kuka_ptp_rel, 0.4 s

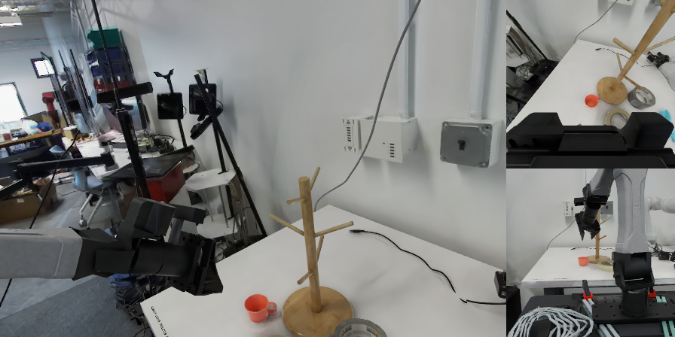R joints 12 98 68 -7 0 -7, 458 91 166, 78 16 -60, 27 -96 9, 44. Camera 299 -411 578, 49 81 -32, 82 -55 -15

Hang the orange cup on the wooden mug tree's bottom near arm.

PTP_REL {A1 0.60, A2 14.70, A3 6.39, A4 8.68, A5 -0.78, A6 -2.93}
GRIP(40.5)
